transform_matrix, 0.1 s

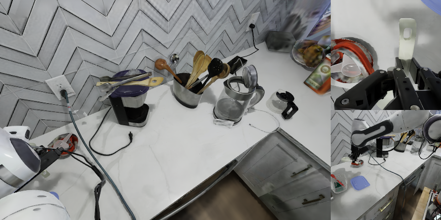R 733 170 125, 27 8 -96, -25 97 2, 18. Camera 230 -74 761, 48 -40 -78, -64 -77 0
matrix: -0.932 -0.245 0.265 0.733 -0.231 0.969 0.085 0.170 -0.278 0.018 -0.961 0.125; gripper: 0.018

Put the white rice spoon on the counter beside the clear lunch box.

matrix: -0.936 -0.224 0.270 0.776 -0.210 0.974 0.082 0.201 -0.281 0.020 -0.959 0.101; gripper: 0.000
